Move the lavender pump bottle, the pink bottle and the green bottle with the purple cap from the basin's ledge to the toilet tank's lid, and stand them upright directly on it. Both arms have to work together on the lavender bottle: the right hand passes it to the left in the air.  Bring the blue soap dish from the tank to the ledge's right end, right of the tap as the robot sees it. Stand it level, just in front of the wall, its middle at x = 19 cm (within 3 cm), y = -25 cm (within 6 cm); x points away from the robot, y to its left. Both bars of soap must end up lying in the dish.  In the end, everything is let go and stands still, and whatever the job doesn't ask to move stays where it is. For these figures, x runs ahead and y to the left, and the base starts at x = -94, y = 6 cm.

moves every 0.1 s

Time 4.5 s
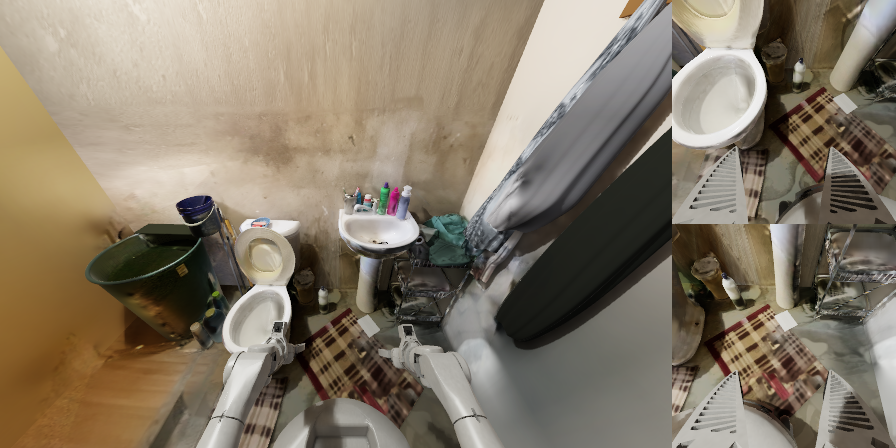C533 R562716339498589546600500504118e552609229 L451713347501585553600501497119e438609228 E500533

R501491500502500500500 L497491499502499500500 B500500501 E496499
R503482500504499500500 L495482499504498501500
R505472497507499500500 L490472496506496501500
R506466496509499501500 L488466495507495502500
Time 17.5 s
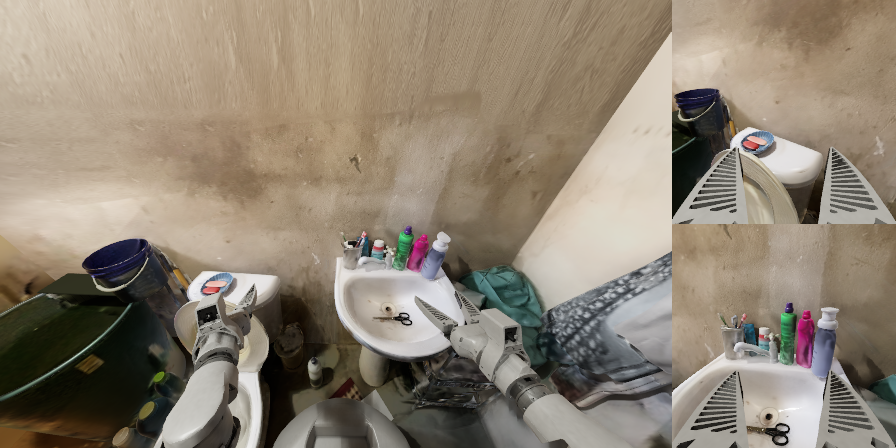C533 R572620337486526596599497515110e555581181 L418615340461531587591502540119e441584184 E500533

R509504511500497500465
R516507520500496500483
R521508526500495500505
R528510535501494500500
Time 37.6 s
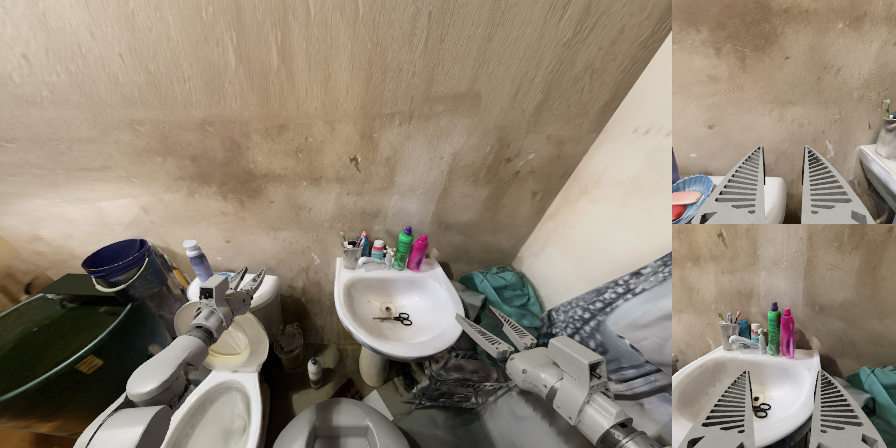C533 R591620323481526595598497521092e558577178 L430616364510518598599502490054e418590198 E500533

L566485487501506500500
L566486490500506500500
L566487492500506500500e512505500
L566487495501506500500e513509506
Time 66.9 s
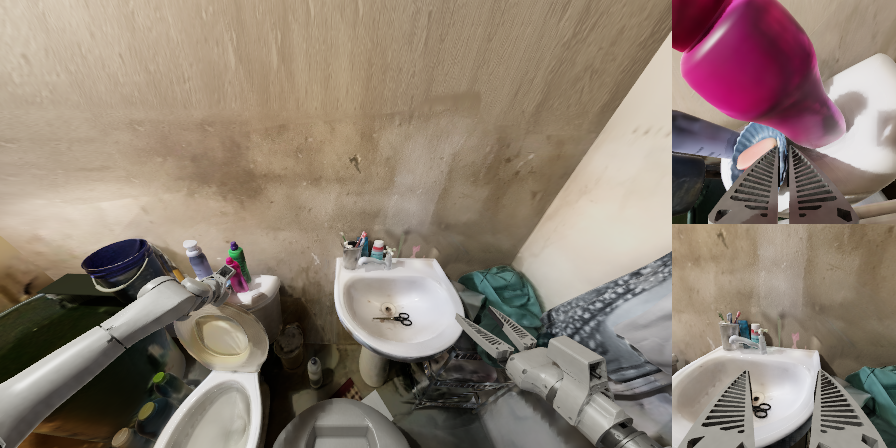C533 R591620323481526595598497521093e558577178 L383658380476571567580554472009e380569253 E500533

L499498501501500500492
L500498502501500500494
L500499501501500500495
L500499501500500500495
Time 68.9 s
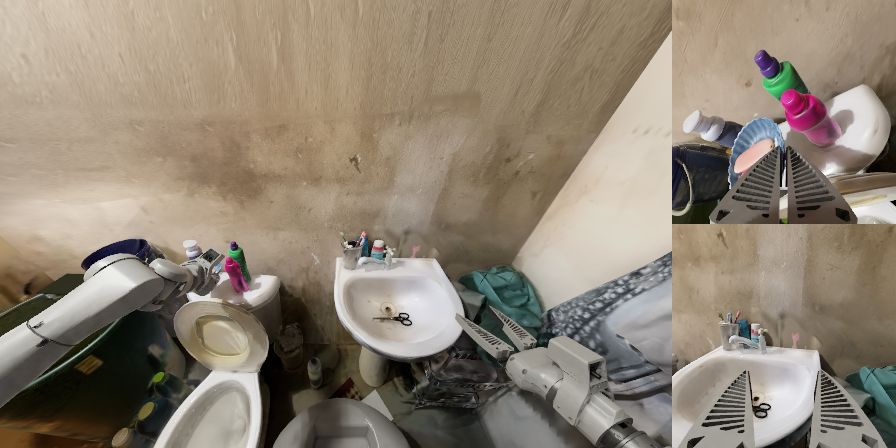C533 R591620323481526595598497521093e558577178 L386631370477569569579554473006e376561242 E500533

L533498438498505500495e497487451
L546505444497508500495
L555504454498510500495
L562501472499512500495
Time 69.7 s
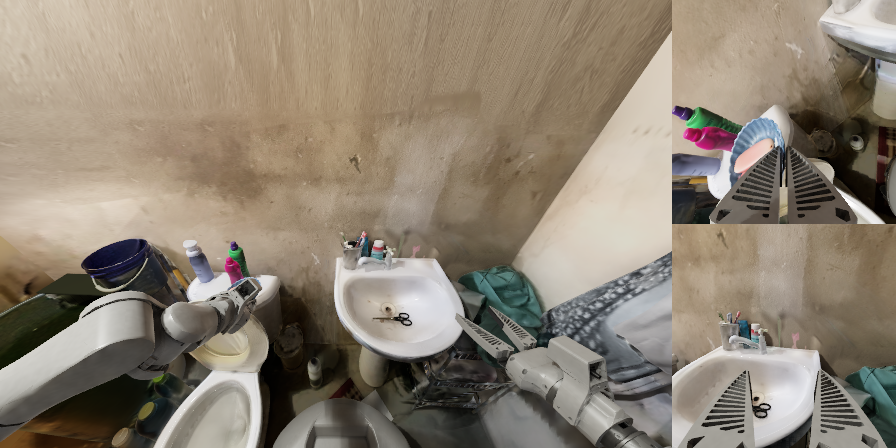C533 R591620323481526595598497521093e558577178 L432633347498572570568552448006e376559240 E500533

L565489509502513500495
L564485513503513500495e505502557
L562483516504512501495
L561481518505512500495
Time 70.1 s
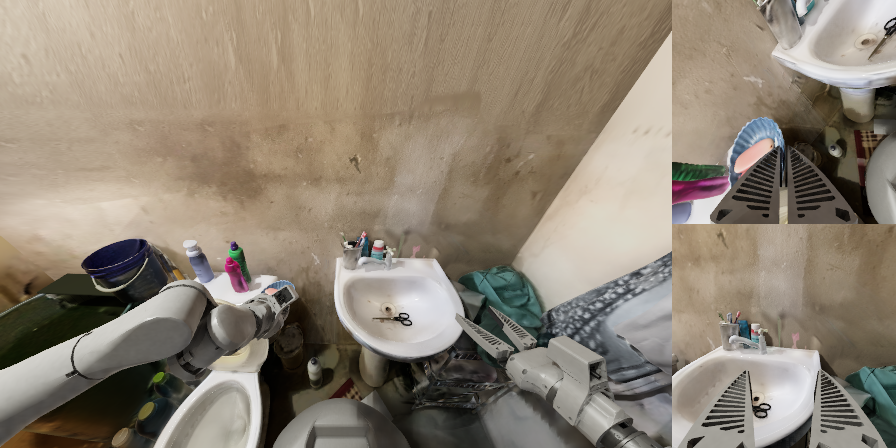C533 R591620323481526595598497521093e558577178 L459634345511573567557551435006e380563261 E500533

L561478522506512500495
L564483516505513500495e523498562
L565482518505513499495
L567482518504513498495
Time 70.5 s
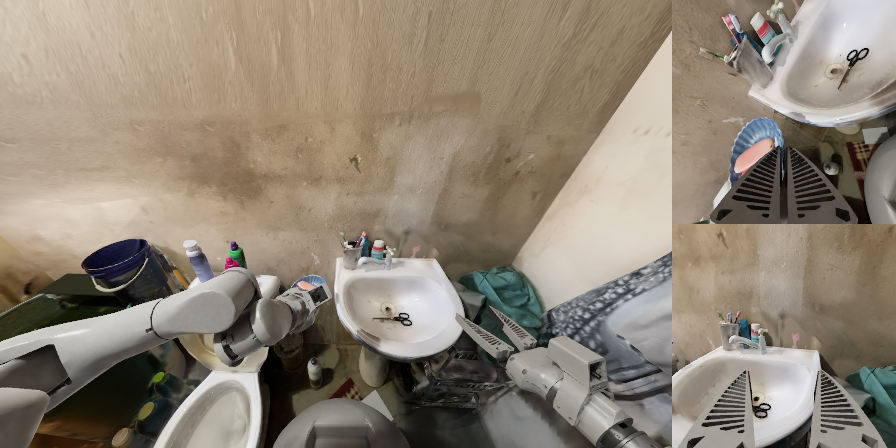C533 R591620323481526595598497521093e558577178 L484632347524572565544552427006e389564283 E500533

L569487511503513499495
L569488510503514499495
L569489509503514499495
L570490507502515499495
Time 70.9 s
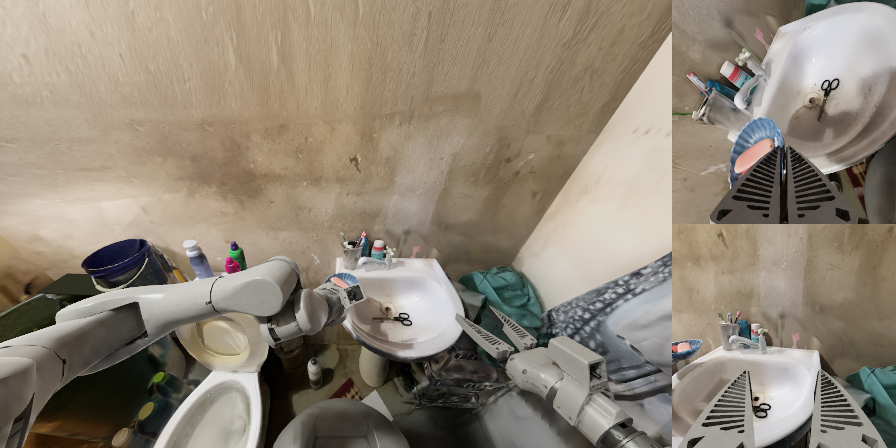C533 R591620323481526595598497521093e558577178 L510631348536571560529553420006e404563300 E500533

L571492504502515499495e541480540
L571492504502516499495
L572490506502516498495
L572491506502516498495
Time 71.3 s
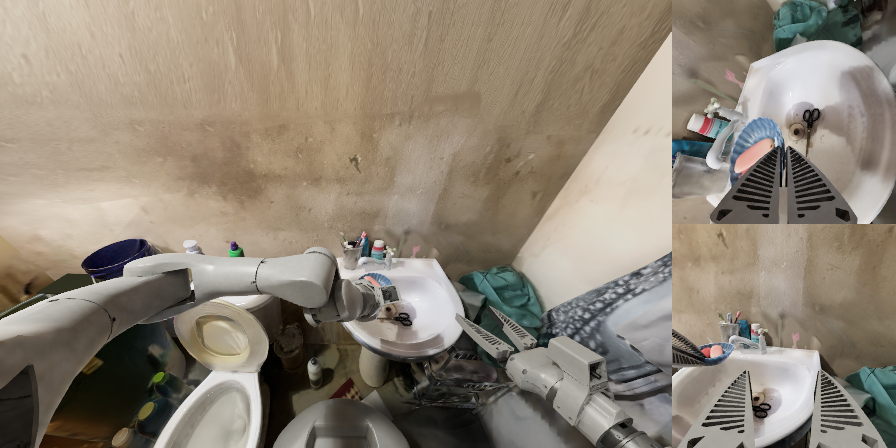C533 R591620323481526595598497521093e558577178 L536632347549571551510553416006e420555314 E500533

L572492504501516499495
L572493509501516499495e548461523
L572493514502515498495e548463517
L567494527502514498495
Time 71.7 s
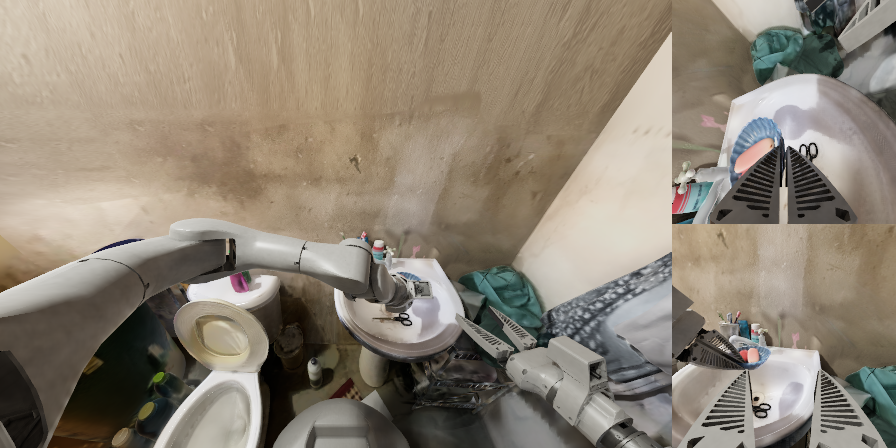C533 R591620323481526595598497521093e558577178 L561633350558571539493553415006e438542321 E500533

L562496534501514498495
L548499545501511499495
L536501551502508499495
L527503548501505499495e530503496
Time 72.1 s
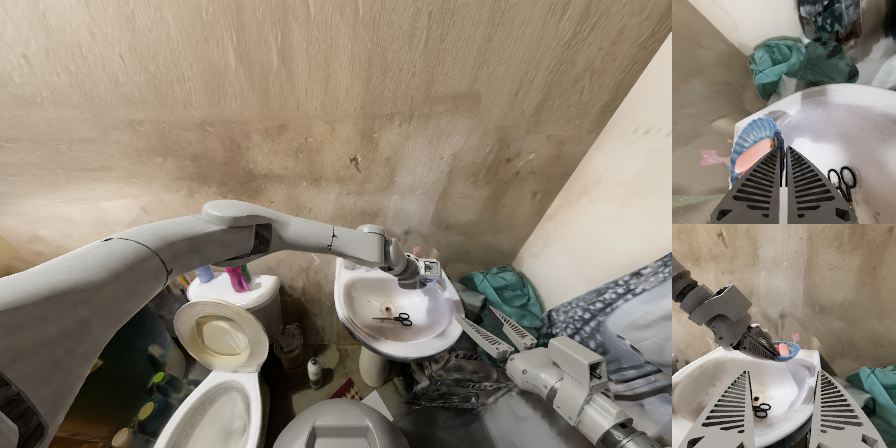C533 R591620323481526595598497521093e558577178 L577635368563571532482553418006e452536322 E500533

L522503541501504499495e529507494
L517508529500503499495
L513511522
L509512513
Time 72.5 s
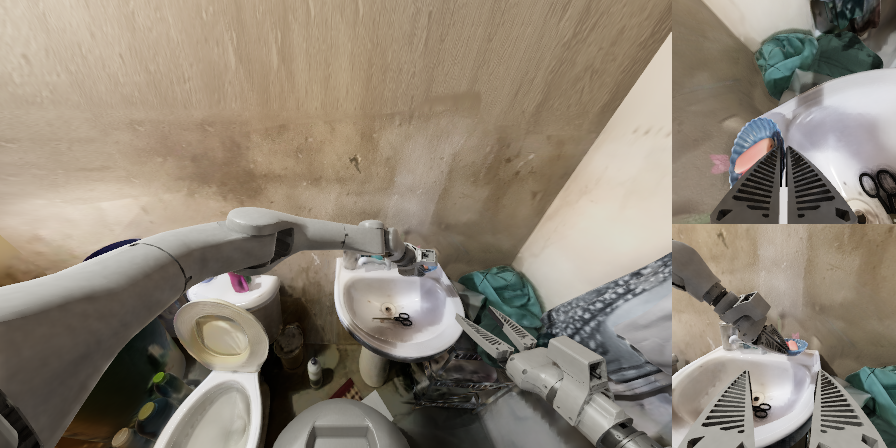C533 R591620323481526595598497521093e558577178 L582638381564570531480554418006e462538320 E500533

L506510507
L504506501
L503502498
L503501496
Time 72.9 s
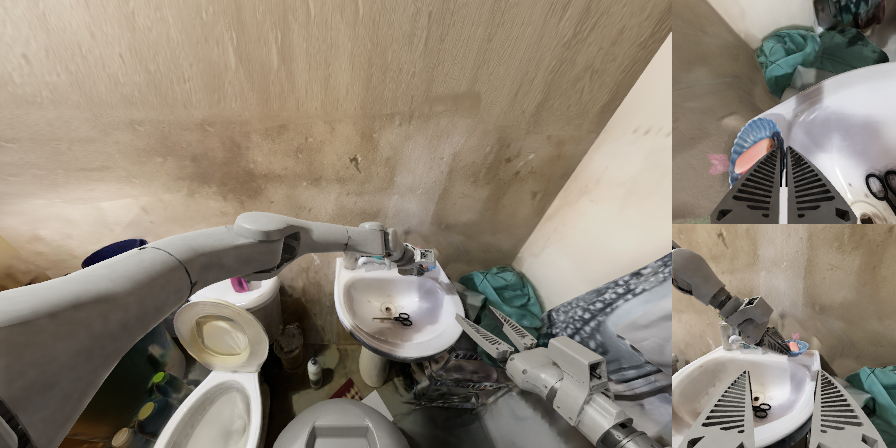C533 R591620323481526595598497521093e558577178 L583640383565570530480554418006e465540319 E500533

L503501496
L502500496
L502500497
L502500497
hold
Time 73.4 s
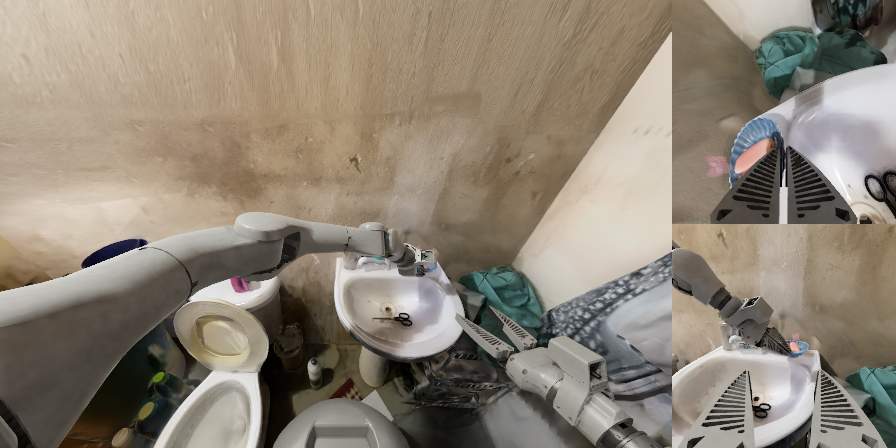C533 R591620323481526595598497521093e558577178 L583640383565570530479554418006e465540319 E500533

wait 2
L500504499
L500507499
L500509500
L500508501
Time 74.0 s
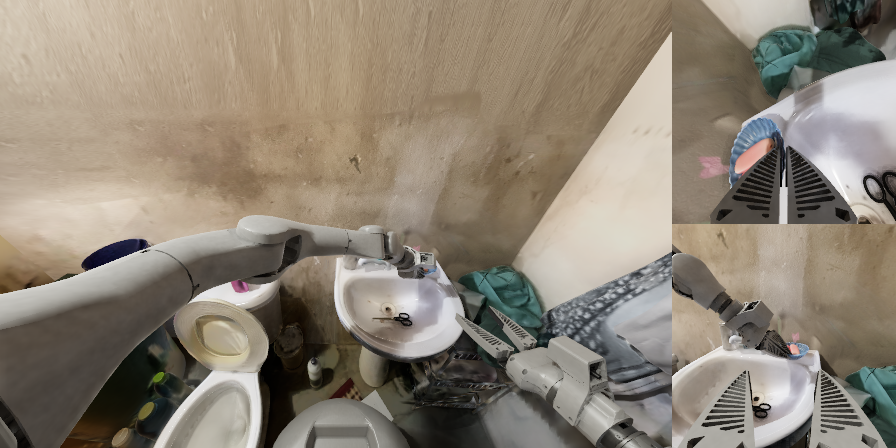C533 R591620323481526595598497521093e558577178 L583642382565570530479554418006e465541319 E500533

L500507501
L500505501
L500502501
hold
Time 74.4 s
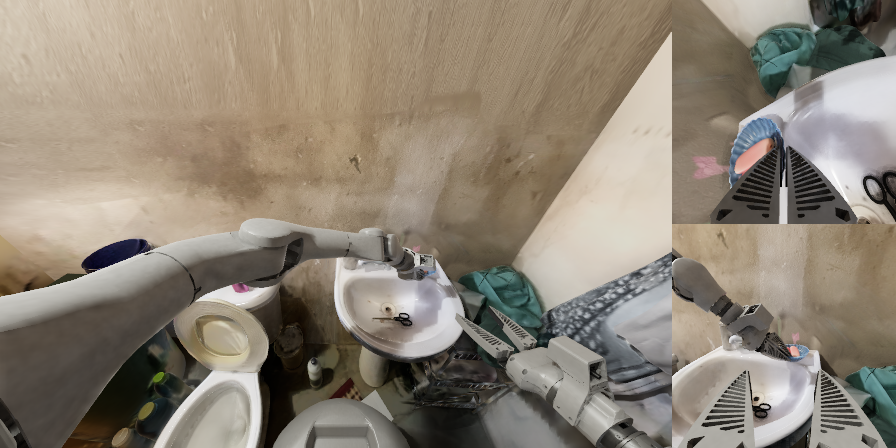C533 R591620323481526595598497521093e558577178 L583644382565570529479554418006e466543318 E500533

L500500501500500500519
L500500501500500500519
L499501501500500500516
hold
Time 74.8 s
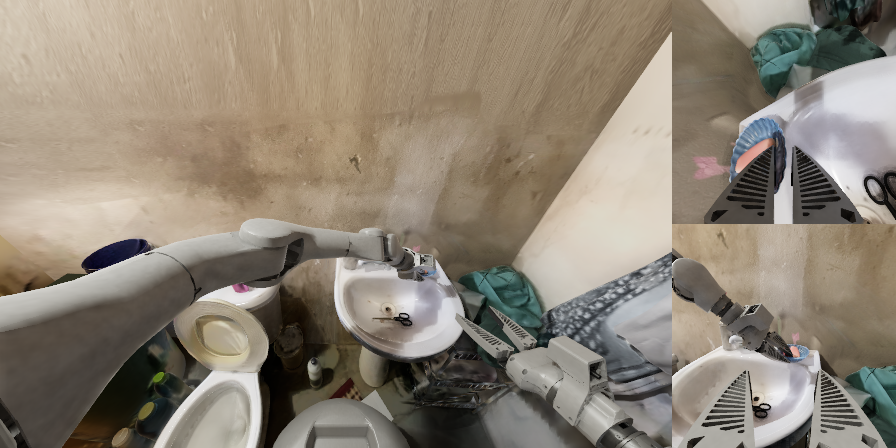C533 R591620323481526595598497521093e558577178 L583644382565570530479554418023e466543318 E500533

hold
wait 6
L497495498
L493491496
L486482495
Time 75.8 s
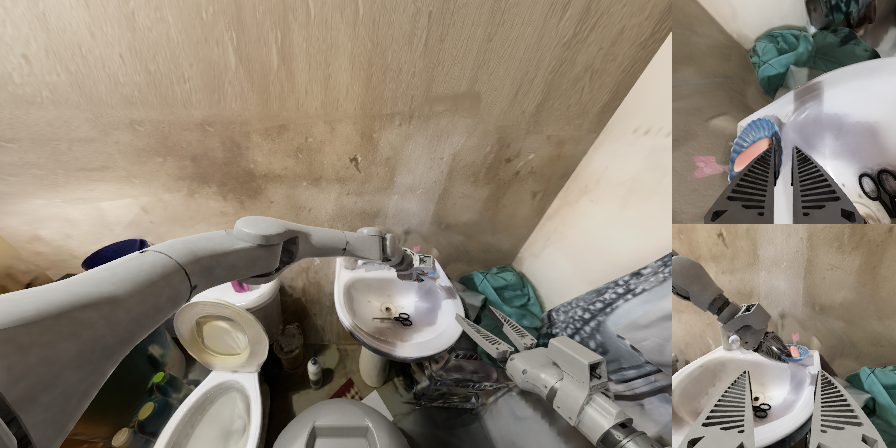C533 R591620323481526595598497521093e558577178 L581643380565570529478553418023e462541319 E500533

L481475494
L476467491
L473462488
L475463488
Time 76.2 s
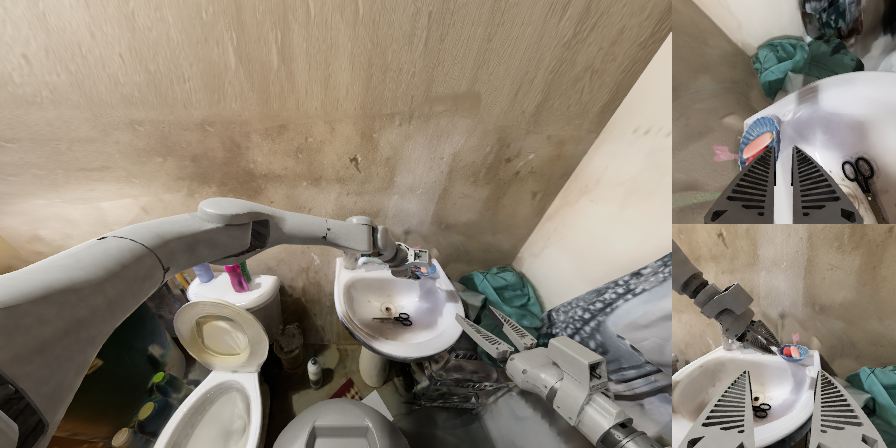C533 R591620323481526595598497521093e558577178 L573632374565570528478553418023e449534323 E500533

L478465489
L483472492
L487478494e479493499
L493487498e488499499
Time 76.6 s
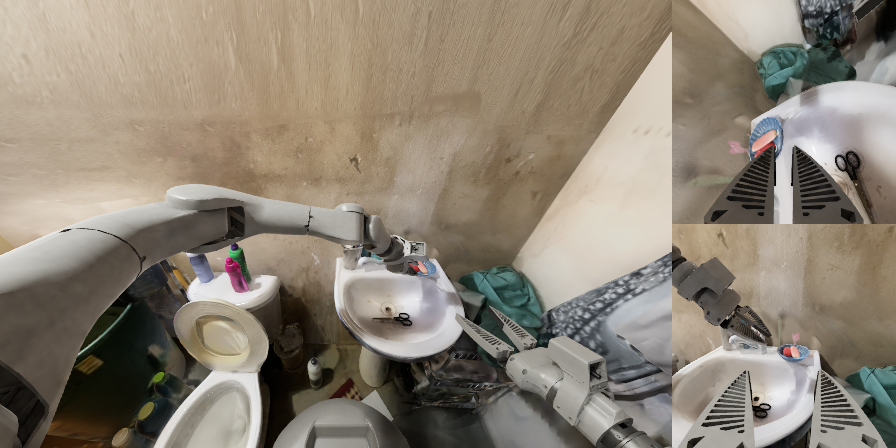C533 R591620323481526595598497521093e558577178 L567622370565570529479554418023e439529323 E500533

L496496499
hold
hold
hold
hold
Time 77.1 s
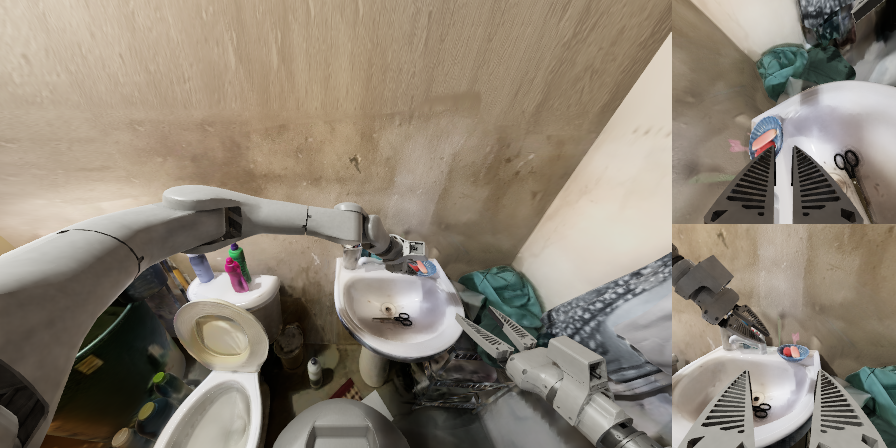C533 R591620323481526595598497521093e558577178 L566622370565570529479554418023e438529323 E500533

hold
hold
hold
hold
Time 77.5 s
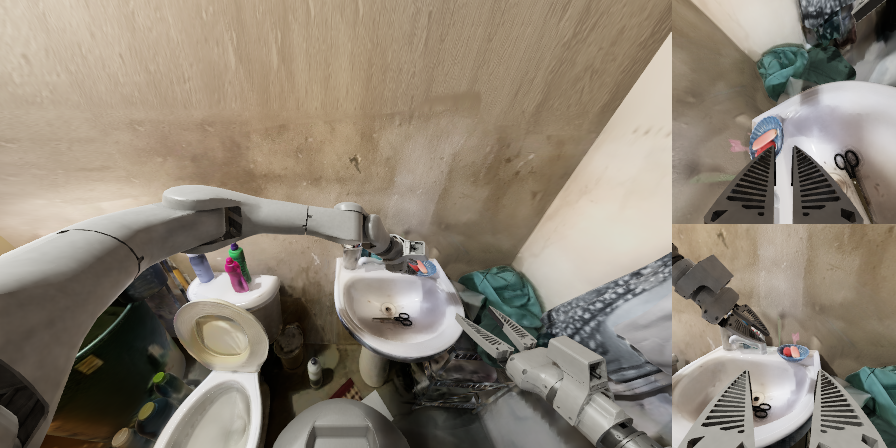C533 R591620323481526595598497521093e558577178 L566621370565570529479554418023e438529323 E500533

hold
hold
hold
hold
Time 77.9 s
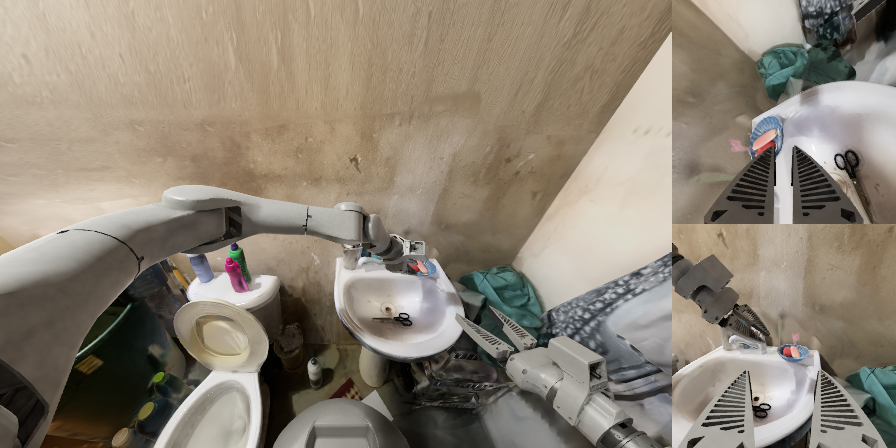C533 R591620323481526595598497521093e558577178 L566621370565570529479554418023e438529323 E500533

hold
hold
hold
hold
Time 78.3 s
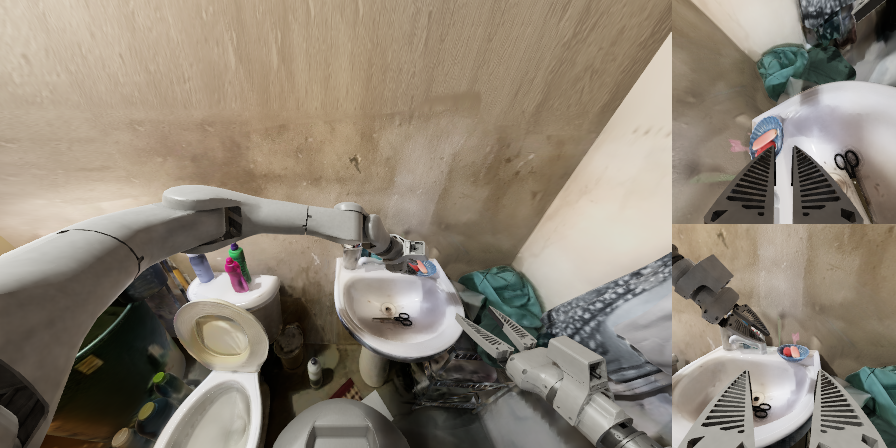C533 R591620323481526595598497521093e558577178 L566621370565570529479554418023e438529323 E500533

done
